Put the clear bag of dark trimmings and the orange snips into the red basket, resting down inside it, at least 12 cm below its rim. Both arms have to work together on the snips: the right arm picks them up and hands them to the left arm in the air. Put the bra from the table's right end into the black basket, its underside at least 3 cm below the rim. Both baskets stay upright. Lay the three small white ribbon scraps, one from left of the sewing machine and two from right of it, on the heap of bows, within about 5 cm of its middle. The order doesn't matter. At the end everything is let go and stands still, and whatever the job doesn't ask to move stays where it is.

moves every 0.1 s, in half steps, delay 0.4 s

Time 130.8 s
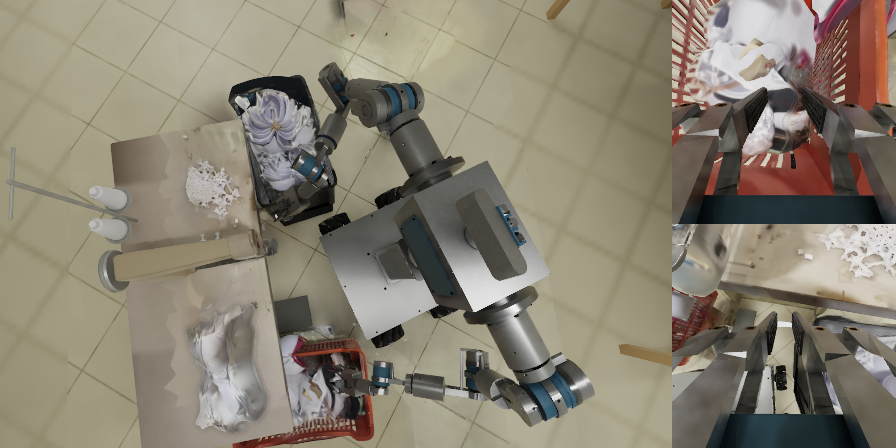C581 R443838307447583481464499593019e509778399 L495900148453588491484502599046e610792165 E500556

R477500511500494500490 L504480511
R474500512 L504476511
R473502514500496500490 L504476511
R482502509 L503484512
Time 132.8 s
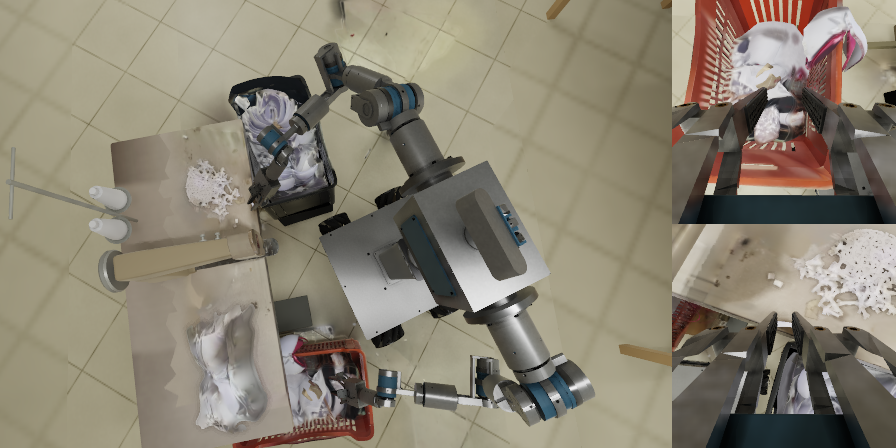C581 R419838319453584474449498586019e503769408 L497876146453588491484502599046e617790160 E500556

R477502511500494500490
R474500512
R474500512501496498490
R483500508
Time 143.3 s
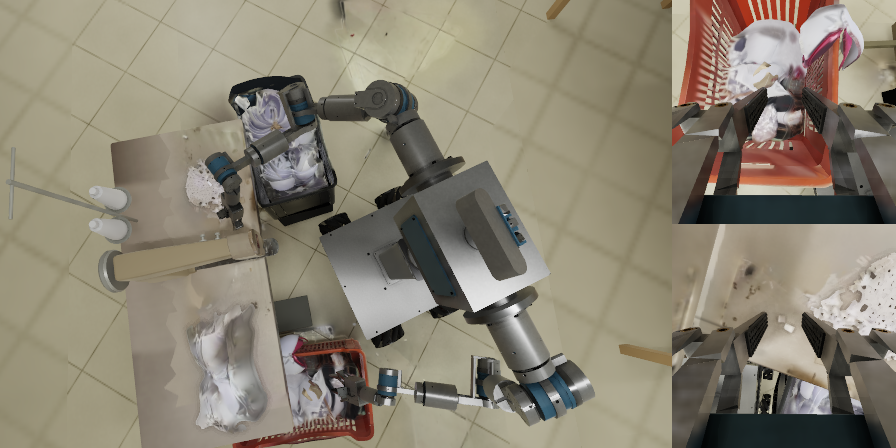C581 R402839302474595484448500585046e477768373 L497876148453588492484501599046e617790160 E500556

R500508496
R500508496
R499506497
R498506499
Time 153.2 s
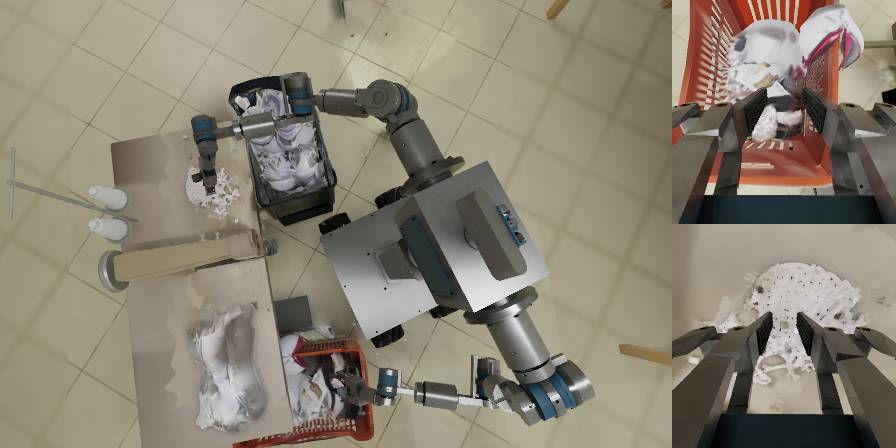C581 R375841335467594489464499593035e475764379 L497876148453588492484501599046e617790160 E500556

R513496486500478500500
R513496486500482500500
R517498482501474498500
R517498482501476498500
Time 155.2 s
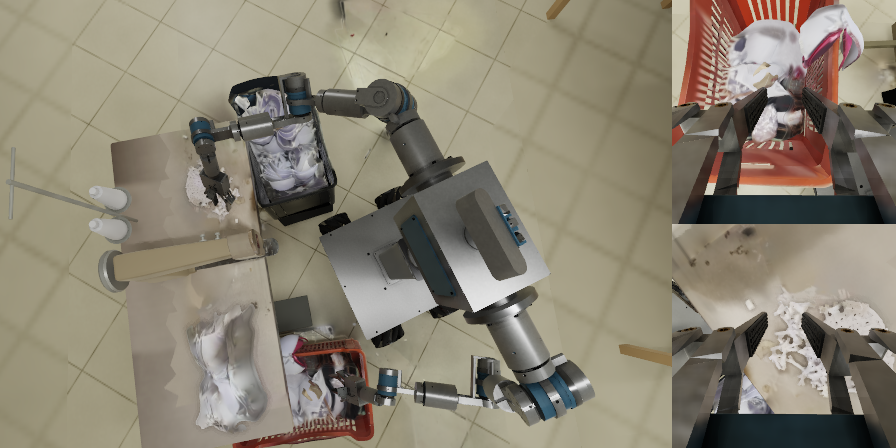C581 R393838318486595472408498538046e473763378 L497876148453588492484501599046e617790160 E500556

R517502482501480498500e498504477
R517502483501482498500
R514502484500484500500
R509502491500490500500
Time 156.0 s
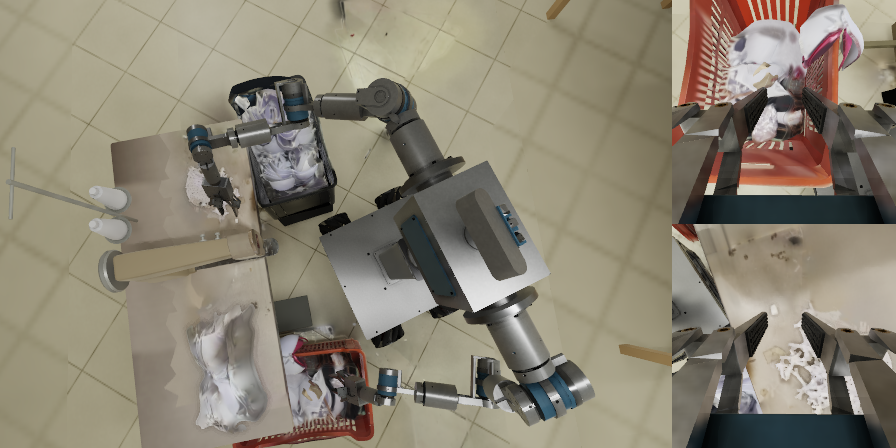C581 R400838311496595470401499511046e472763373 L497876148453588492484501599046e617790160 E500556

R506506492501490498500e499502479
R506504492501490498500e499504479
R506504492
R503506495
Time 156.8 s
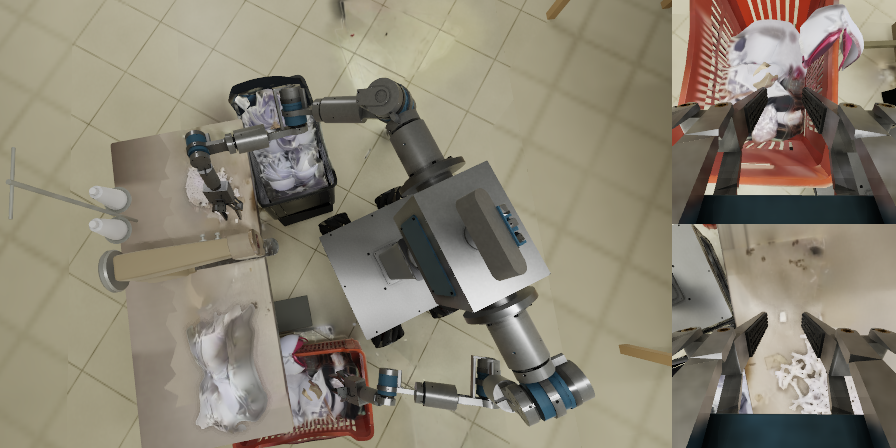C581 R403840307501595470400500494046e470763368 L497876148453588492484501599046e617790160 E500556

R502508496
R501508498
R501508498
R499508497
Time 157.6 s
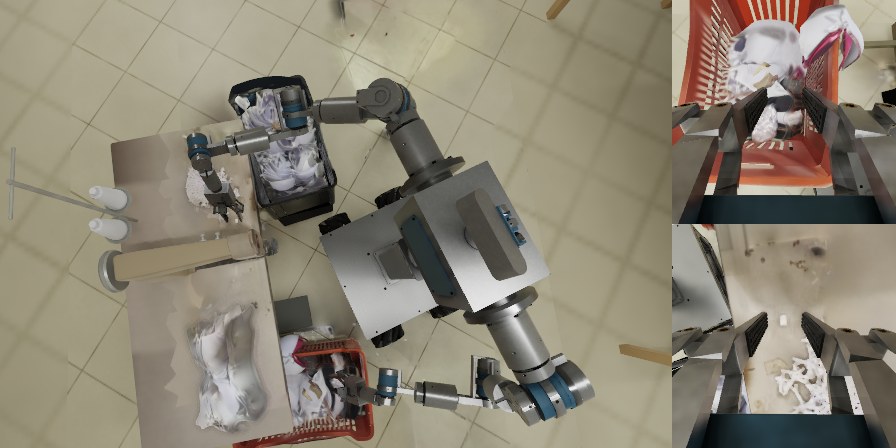C581 R403841306501595470400500495046e471763367 L497876148453588492484501599046e617790160 E500556

hold
hold
R502508496501494503500
R503514493501490503500
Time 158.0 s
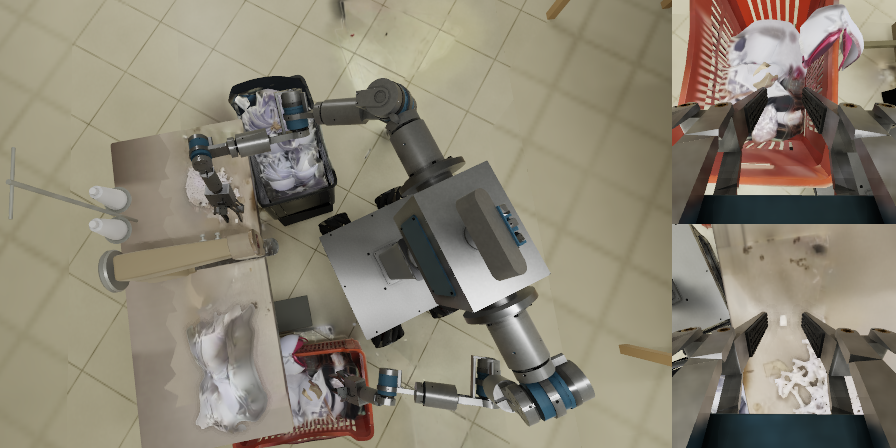C581 R403843306501595470400499495046e472764365 L497876148453588492484501599046e617790160 E500556

R504510495500494500500
R502510496
R500512496
R501508498
R500504500500500500460
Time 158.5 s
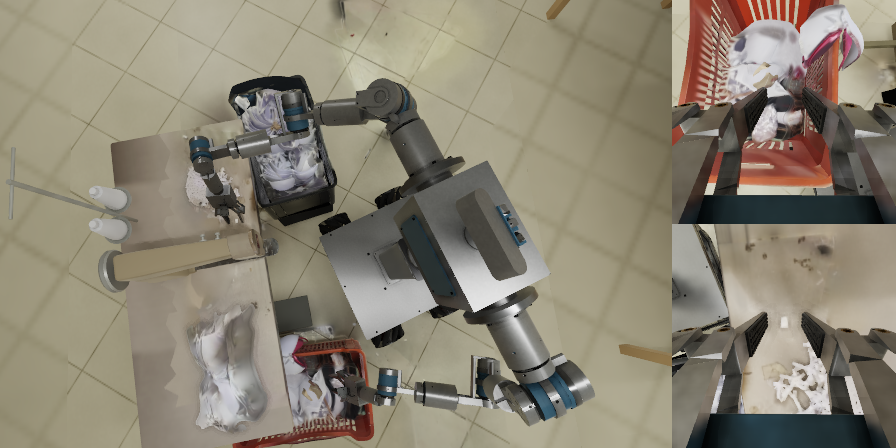C581 R404844305502596470400499490046e472765365 L497876148453588492484501599046e617790160 E500556

R500502500500500500460
R501500498500500500465
R500500500500500500485
R500502500500500500491
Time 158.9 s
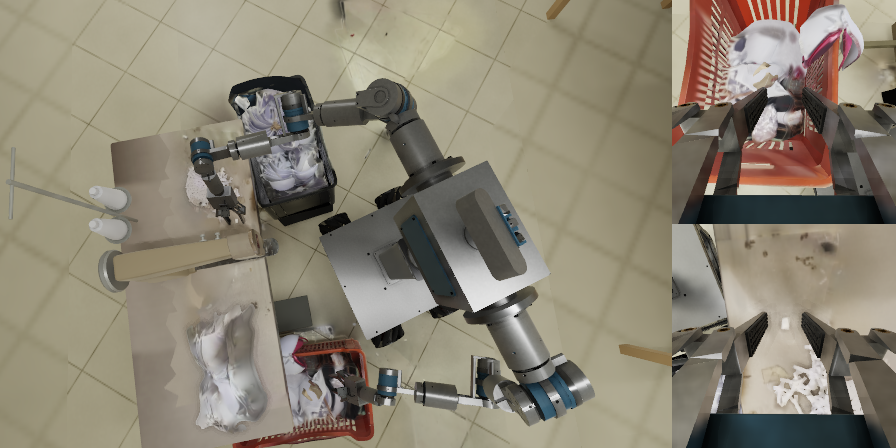C581 R404846305502595470400499490040e472765364 L497876148453588492484501599046e617790160 E500556

R500502500500500500491
R500500500500500500491
R498490504
R499478506
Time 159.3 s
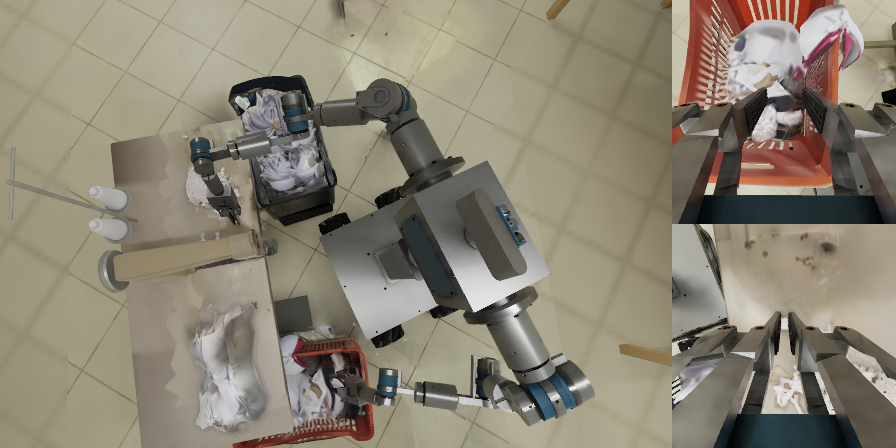C581 R404846304502595470400499490009e472765364 L497876148453588492484501599046e617790160 E500556

R500482504
R499484506
R498478508
R499482506e501502494
R499494502e502504492
hold
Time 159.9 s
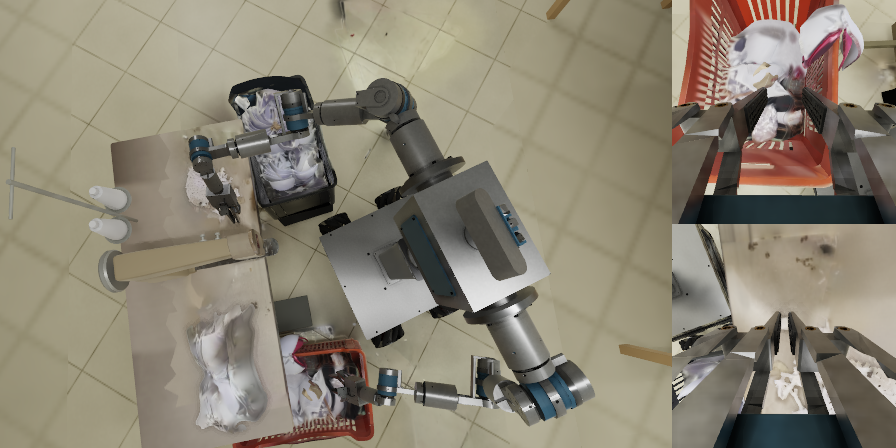C581 R404844306502596471401499490009e472764365 L497876148453588492484501599046e617790160 E500556

hold
hold
hold
R493500510500506500491
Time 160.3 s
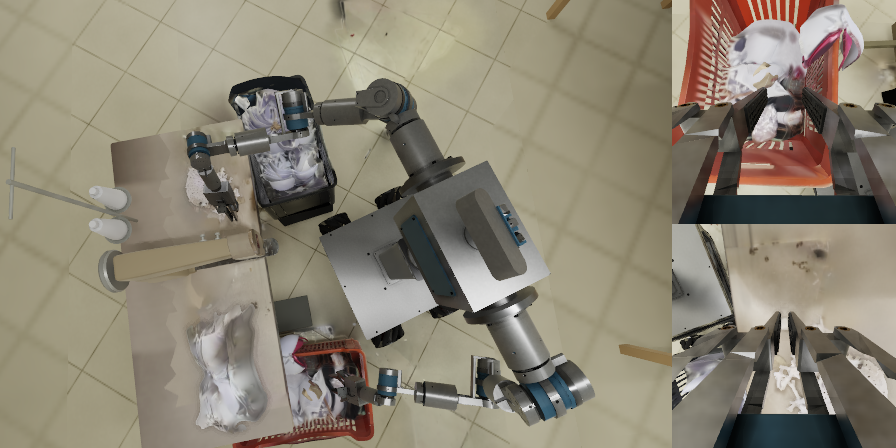C581 R403840307502596471400499490009e471764365 L497876148453588492484501599046e617790160 E500556

R487498518500512500491
R483498523497514501491
R483500521497514501491
R485500522498514499491
R485498522498514499491
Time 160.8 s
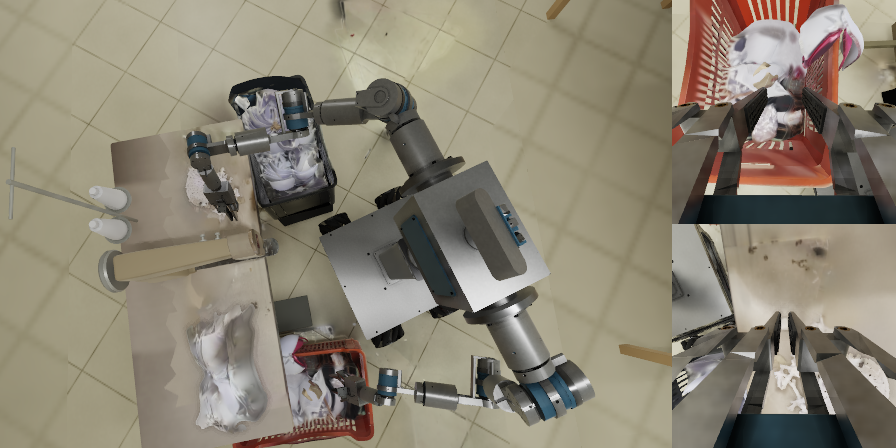C581 R403840308501596471400499493009e472764366 L497876148453588492484501599046e617790160 E500556

R483498523497516501491
R485500522499514502491
R485500522500514500491
R483500521498514499491
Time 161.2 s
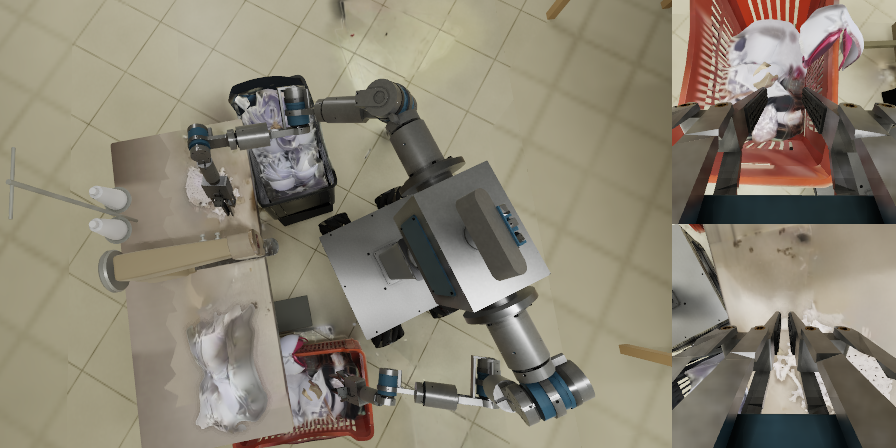C581 R399839312498595469400499503009e472764368 L497876148453588492484501599046e617790160 E500556

R483498523497514501491
R485498522498514499491
R485500522498514499491
R483500521497514501491
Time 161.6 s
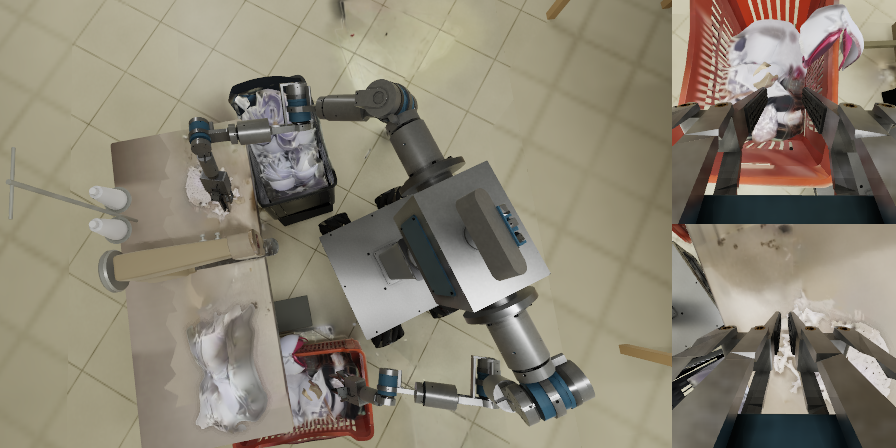C581 R396839316494595468401499514009e473765371 L497876148453588492484501599046e617790160 E500556

R483500523497516501491
R485500522500514500491
R485500522500512500491
R483502521498512499491
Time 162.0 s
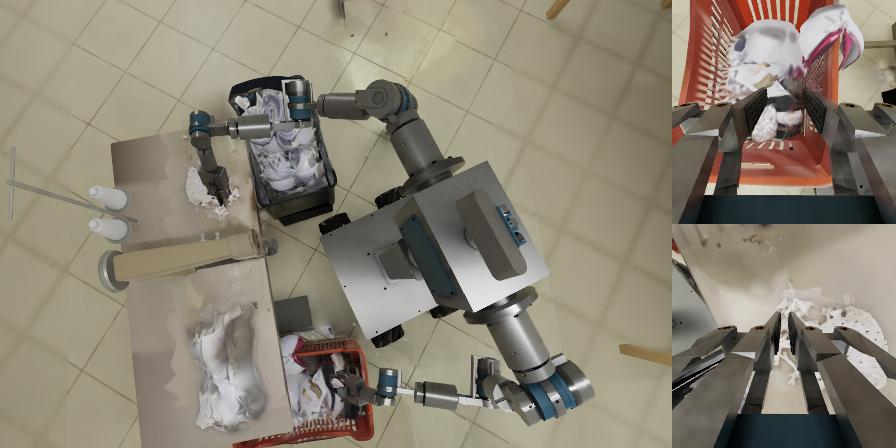C581 R393838321491594468403499525009e474764374 L497876148453588492484501599046e617790160 E500556

R483502521497512501491
R486502520499512502491
R492502512500506500491
R493504510
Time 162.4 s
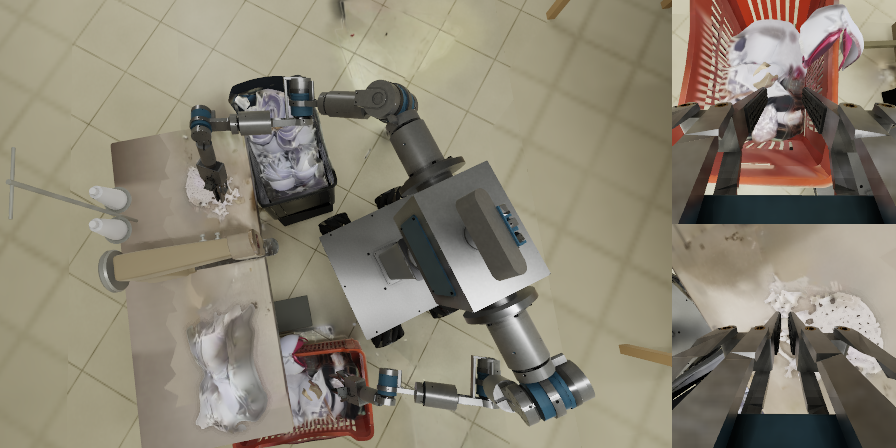C581 R390838325488594468406499534009e475765376 L497876148453588492484501599046e617790160 E500556

R491506514
R489504515
R490502513
R492502512
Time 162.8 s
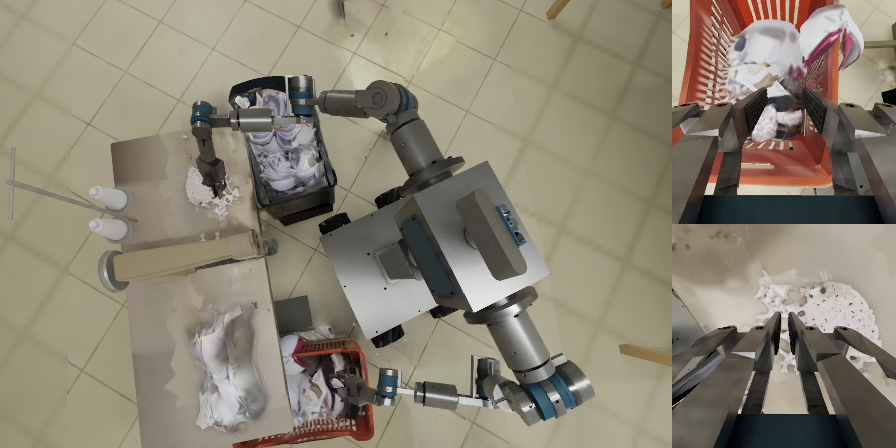C581 R388839328485594468408499540009e475765377 L497876148453588492484501599046e617790160 E500556

R492504512
R494504508
R495502506
R495502506
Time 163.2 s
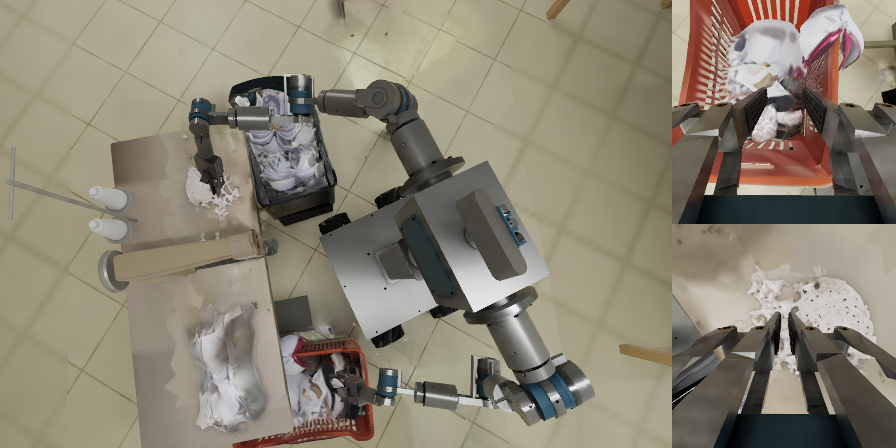C581 R385839331485593468408500540009e474763377 L497876148453588492484501599046e617790160 E500556

R495504506
R495504506
R495504506
R496502505
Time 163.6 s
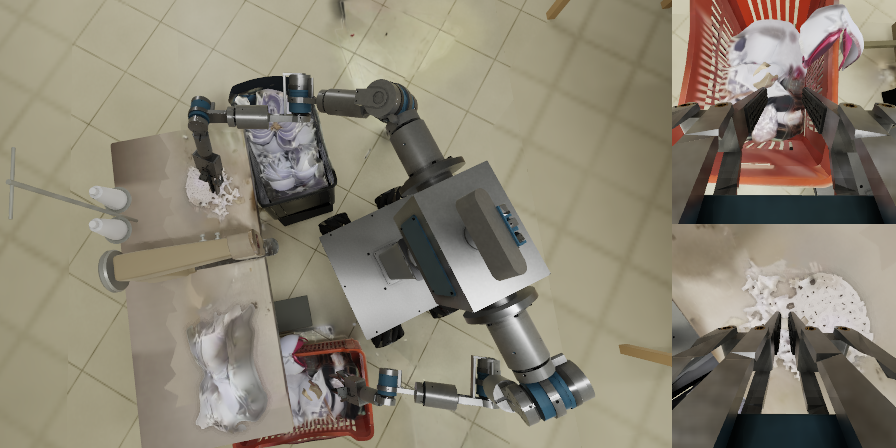C581 R384840333485593468408500540009e473762377 L497876148453588492484501599046e617790160 E500556

R496502505
R495502506e498502490
R495502506
R496504505
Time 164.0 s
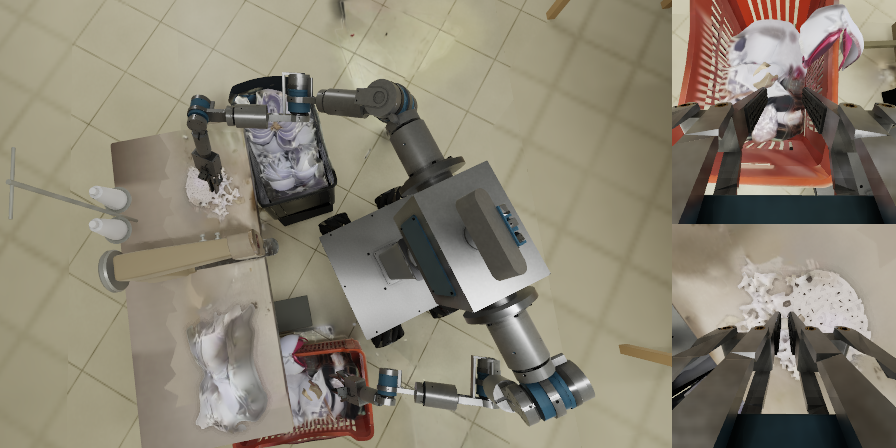C581 R383840334485593468408500540009e472762377 L497876148453588492484501599046e617790160 E500556

R497504505
R497504505
R495504506
R496502503
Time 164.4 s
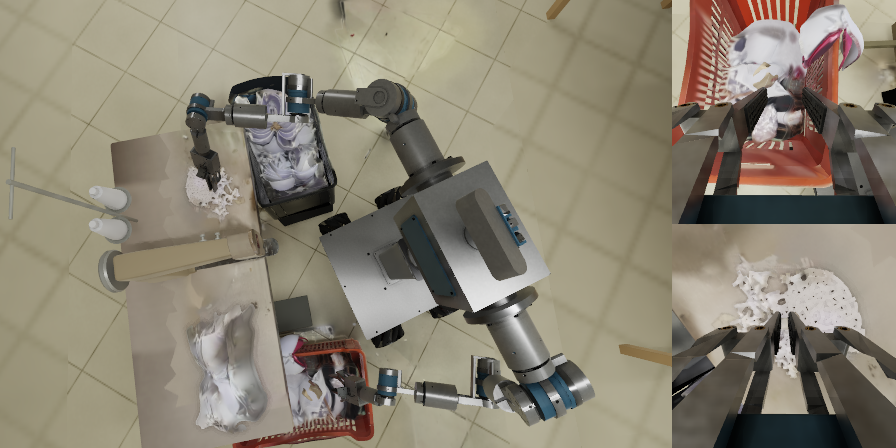C581 R382840336485593468408499540009e472761376 L497876148453588492484501599046e617790160 E500556

hold
hold
hold
hold
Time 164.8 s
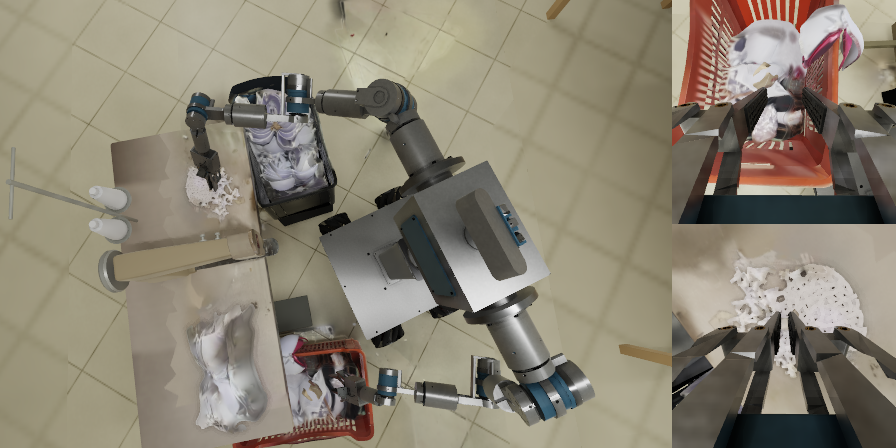C581 R381841337485593468408500540009e471761375 L497876148453588492484501599046e617790160 E500556

R500500500500500500521
R500502500500500500521
R500502500500500500518
hold
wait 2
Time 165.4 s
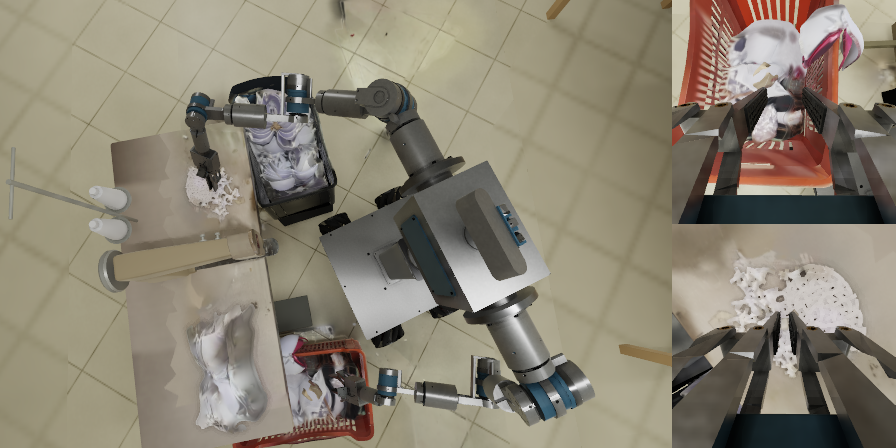C581 R381841337485593468408500540018e471761375 L497876148453588492484501599046e617790160 E500556

hold
R502488501
R504476502
R504474502
R504476502
R505476503500500500540
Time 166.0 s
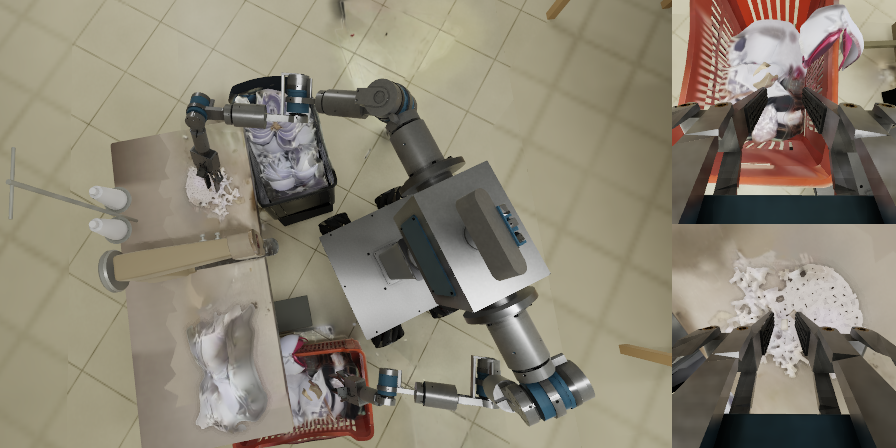C581 R382841337485594468408500540028e471761376 L497876148453588492484501599046e617790160 E500556

R506476505500500500540
R506474505500500500530
R507476503500500500511
R507478503
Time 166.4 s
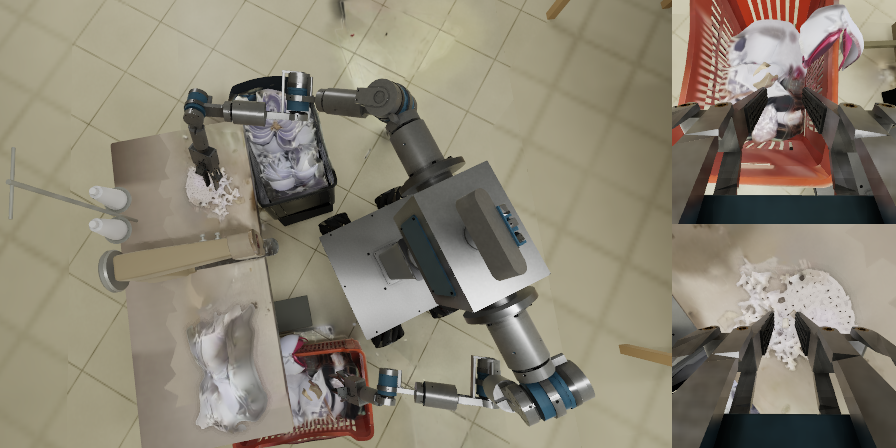C581 R382836338485594468408499540028e471760377 L497876148453588492484501599046e617790160 E500556

R508476506
R508474506
R508478506
R508478506
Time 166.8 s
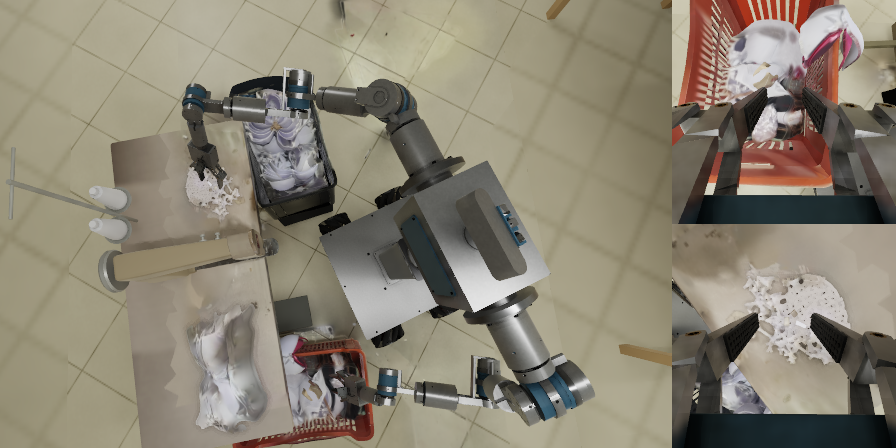C581 R384830339485594468408499540068e472760379 L497876148453588492484501599046e617790160 E500556

R508476506
R509476504
R507478503
R504488502
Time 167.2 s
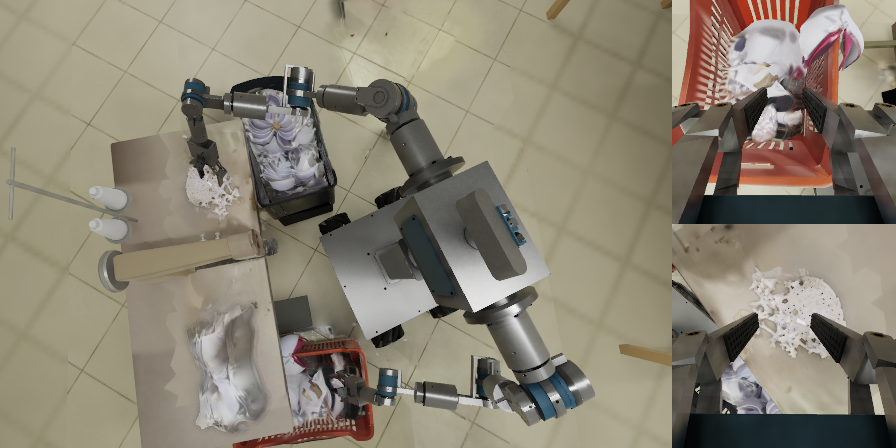C581 R385825340485594468408499540068e472759381 L497876148453588492484501599046e617790160 E500556

hold
hold
hold
hold
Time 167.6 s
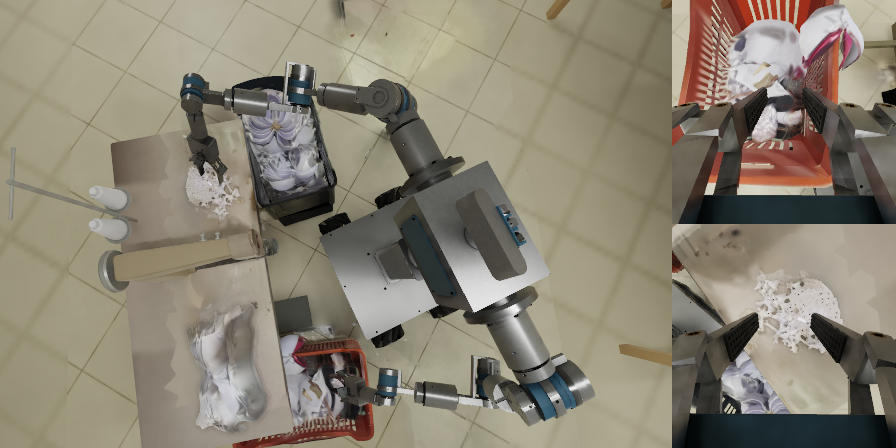C581 R387820341485594468408499540068e472759382 L497876148453588492484501599046e617790160 E500556

hold
hold
hold
hold
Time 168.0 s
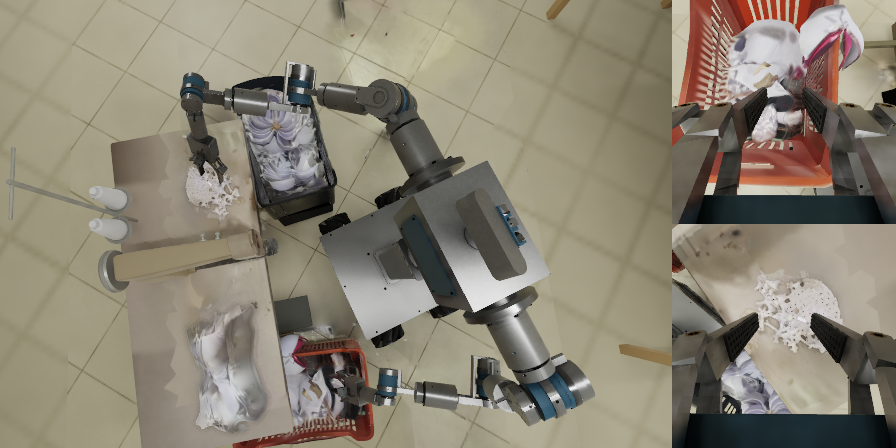C581 R387820341485594468408499540068e472759382 L497876148453588492484501599046e617790160 E500556

hold
hold
hold
hold
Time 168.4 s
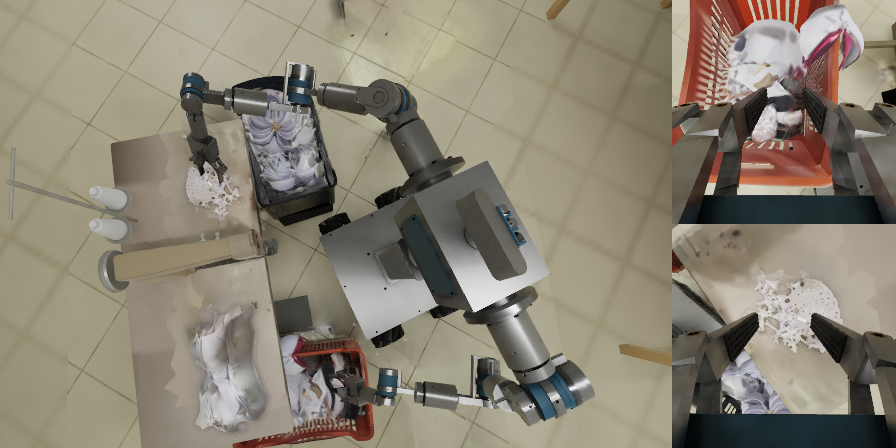C581 R387820341485594468408499540068e472759382 L497876148453588492484501599046e617790160 E500556

hold
hold
hold
hold
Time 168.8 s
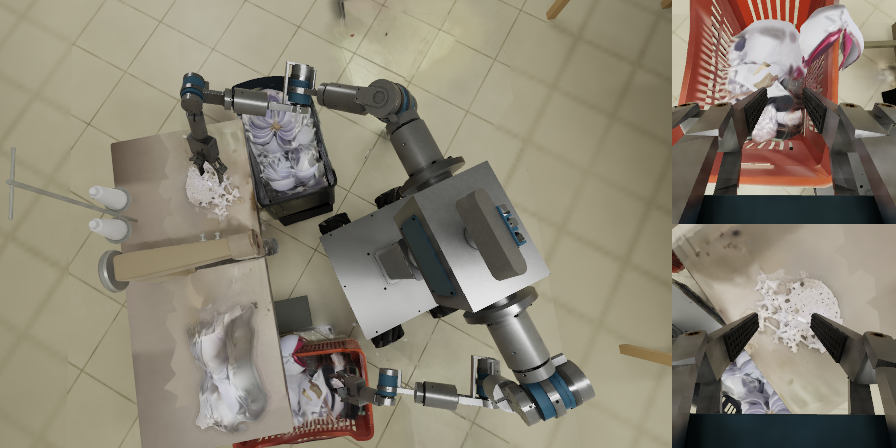C581 R387820341485594468408499540068e472759382 L497876148453588492484501599046e617790160 E500556

done
